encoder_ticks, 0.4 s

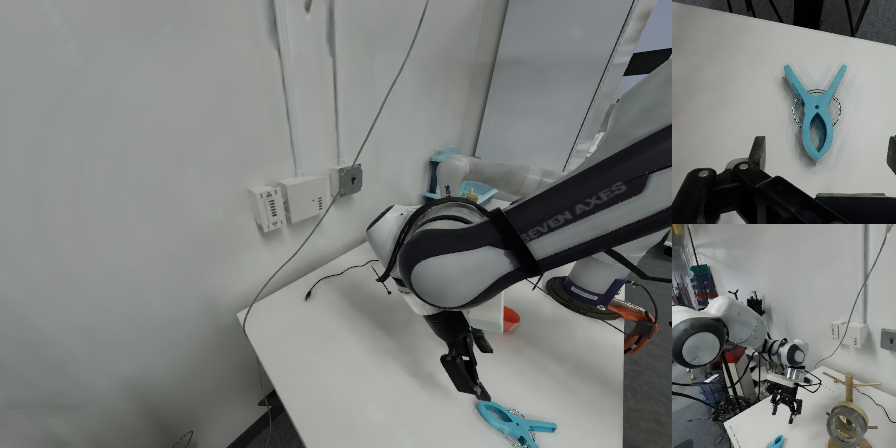R joints 0 57 14 -79 -15 95 3, 535 78 107, -60 -20 -78, -28 96 -2, 87. Camera 523 410 536, 70 -55 -45, -63 -77 -5
2049,2697,2209,1154,1872,3124,2084,87

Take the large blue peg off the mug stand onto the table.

2047,2702,2211,1160,1887,3109,2083,87
